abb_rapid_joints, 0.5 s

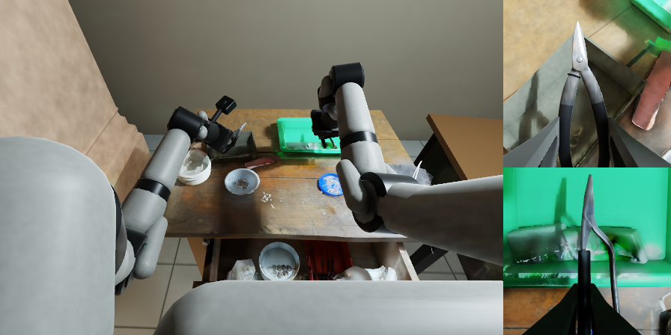R joints -26 -15 8 -79 -20 85 -11, 651 -158 96, 38 0 -92, 0 -100 0, 10. L joints -16 16 -11 -96 -12 51 -45, 652 130 76, 52 -44 -73, -66 -75 -2, 40. Torso joints 681. Base. Camera 62 57 574, 69 0 -72, 0 -100 0
T_ROB_R: MoveAbsJ [-26.5,-15.1,8.1,-79.2,-20.1,84.7,-11.4], vmax, fine, tool0;
T_ROB_R: g_MoveTo 10.4;
T_ROB_L: MoveAbsJ [-15.6,15.6,-10.6,-96.5,-11.6,51.3,-45.2], vmax, fine, tool0;
T_ROB_L: g_MoveTo 39.5;
Set_torso [680.9];
Set_base [0.0,0.0,0.0];

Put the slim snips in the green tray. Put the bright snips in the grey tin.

T_ROB_R: g_MoveTo 0.0;
T_ROB_L: g_MoveTo 29.4;
Set_base [24.6,1.5,0.0];
